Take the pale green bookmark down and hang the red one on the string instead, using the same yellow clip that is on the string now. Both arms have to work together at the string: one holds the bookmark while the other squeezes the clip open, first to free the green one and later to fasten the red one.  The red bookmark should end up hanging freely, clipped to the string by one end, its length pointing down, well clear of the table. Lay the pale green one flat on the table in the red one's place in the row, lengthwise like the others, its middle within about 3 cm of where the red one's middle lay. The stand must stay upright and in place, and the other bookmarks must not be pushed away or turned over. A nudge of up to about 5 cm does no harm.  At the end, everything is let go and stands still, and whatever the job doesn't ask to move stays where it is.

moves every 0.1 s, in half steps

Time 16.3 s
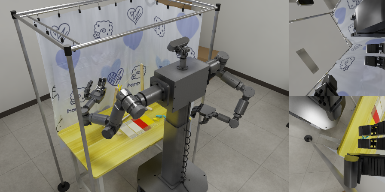C534 R611830652472595517548529417056e691753634 L413746661504402519562517576085e454769564

R474500497498492493505 L502502504498498509500
R474498497498492493500 L502500504498498509500
R474498499498492493500 L502502504498498509500
R473498498498492493500 L503502505498498509500
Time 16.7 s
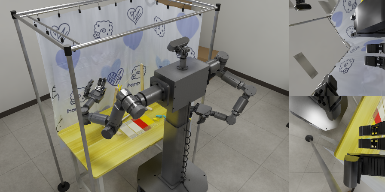C534 R606830653476596514553526419058e693752636 L414745661510402520560521577085e454769563

R473498498501494493500 L505500504499498510500
R476500498500494494500e509506526 L502500504499498510500
R476500498498492493507e510508535 L502502504498498509500
R474500497498492493507 L502502504498498509500
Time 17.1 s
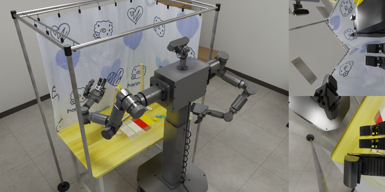C534 R599830653481597513559522422062e694752640 L415745662518404520557527577085e454770563

R476498498498494493500 L502500504498498509500
R474498499498494493500 L502502504498500509500
R474498499501492493500e503508524 L502502504498500509500
R473500498501492493500e502510528 L502502504498498509500
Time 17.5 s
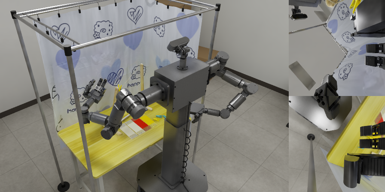C534 R594830654485598512563518425063e695753642 L416746662524405522555532577085e454770562

R473500498498492493500 L502500504499498510500
R474498499498494493500 L502500504498498509500
R476498501500494494507 L502500504499498507500
R474500499498492493507e497510516 L503500503498498509500
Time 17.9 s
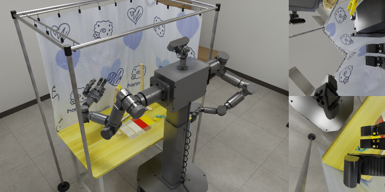C534 R589830655489599510567515428066e695754644 L417745662530407522552535578085e453770562

R473500498498492493500e496512517 L502502504498498509500
R473500498498494493500 L502502504499500510500
R474500499500494494500 L502500504498500509500
R473498501500494494500 L502500504498498509500
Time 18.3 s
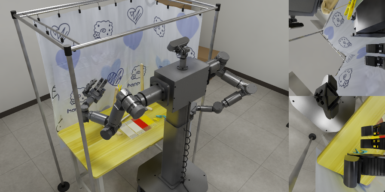C534 R582829655494599509572510431068e693756645 L418746662537410523549540577085e453770561

R473498501499492492500 L503500503499498510500
R474500499498494493500e490512497 L502502504498498509500
R476500498500494494508e487512497 L502502504498500509500
R473500498498492493508 L502500504498500509500
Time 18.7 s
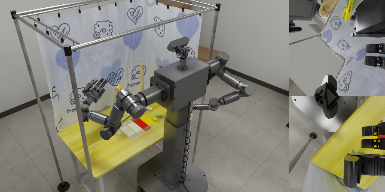C534 R576829656499600508576506435073e690758642 L419746662543413524546544577085e453770561

R473500501498494493500 L502500504498498509500
R473500501498494493500 L502500504499498510500
R473500501499494492500 L502500504498498509500
R473500501501494493500 L502500504498498509500
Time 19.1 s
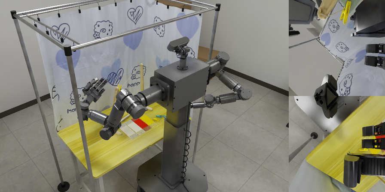C534 R570829656504600507579502439074e683760633 L420746663549417525542548577085e452770560

R473500501500494494500 L503502503499500510500
R475500502498494493500 L502502501498500509500
R473500504499494492507 L500500503498498509500
R473502504501494493507 L502500504498498512500
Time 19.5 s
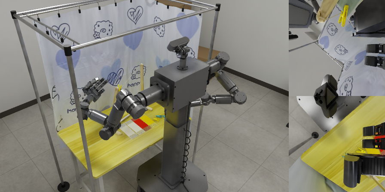C534 R564829657508599507582497443078e674762624 L421746663555421526539552576085e452770560

R473502504501494493500 L502500504498500509500
R473502504499492492500 L502500504498500509500
R473502504499492492500 L502500504498498509500
R473502504501494493500 L502500504498498509500
